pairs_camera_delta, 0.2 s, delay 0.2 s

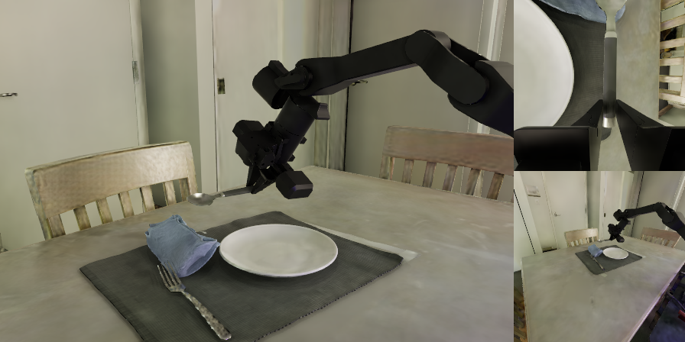R -5 29 787, -45 74 50, -52 -67 52, 11. Camera 320, 0 -97 -24

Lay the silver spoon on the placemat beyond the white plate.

position x=+32 y=-15 z=+42 rotation rx=+8.8 ry=-6.9 rz=-3.6 grip=-11
